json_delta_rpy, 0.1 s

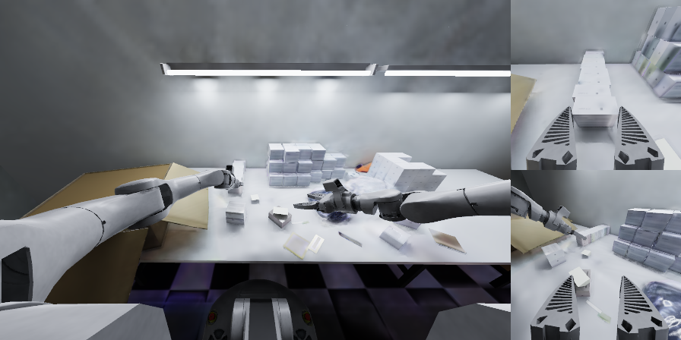R 440 -214 151, 64 54 -54, 64 -76 0, 108. L 686 166 72, 76 -2 -64, -3 -100 0, 108. Base. Camera -118 25 654, 86 0 -50, 0 -100 0

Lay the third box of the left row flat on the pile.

{"left": {"position": {"x": -1.1, "y": -1.4, "z": 3.4}, "rotation": {"roll": 0.2, "pitch": -0.3, "yaw": -0.2}, "grip": 0.84}}
